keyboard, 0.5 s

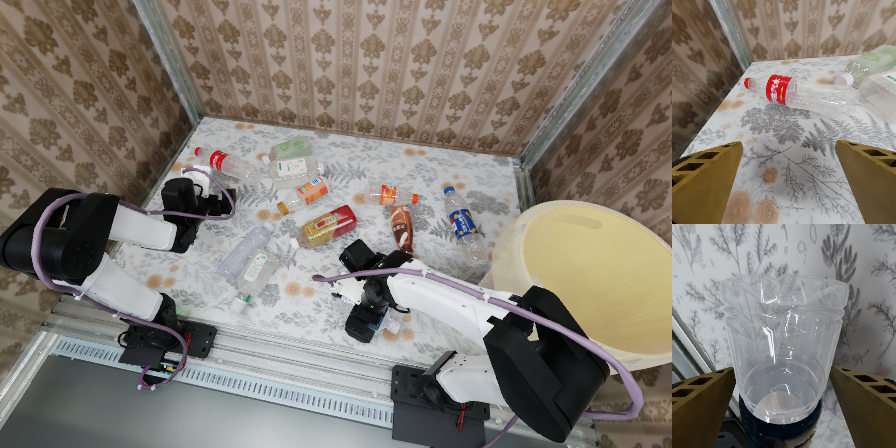R 75 724 217, -9 100 3, 46 1 89, 93. L -350 678 546, -2 43 90, 99 10 -2, 94. Camera 751, 0 84 54, 100 0 0

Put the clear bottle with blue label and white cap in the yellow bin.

R> x3
